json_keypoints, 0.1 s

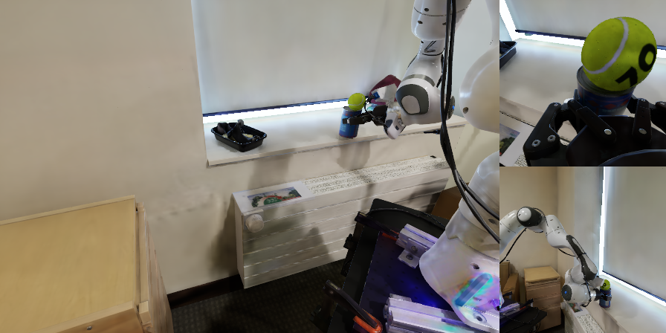R 367 -616 126, 89 -29 -36, -31 -95 0, 74. Camera 160 458 484, 47 -73 -50, -84 -54 0
{"arm": {"points": [260.4, -580.6, 169.2, 381.3, -571.0, 125.8, 351.9, -660.1, 125.7]}}

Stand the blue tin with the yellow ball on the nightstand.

{"arm": {"points": [259.9, -575.2, 186.3, 375.4, -583.5, 144.8, 358.9, -635.1, 144.6]}}
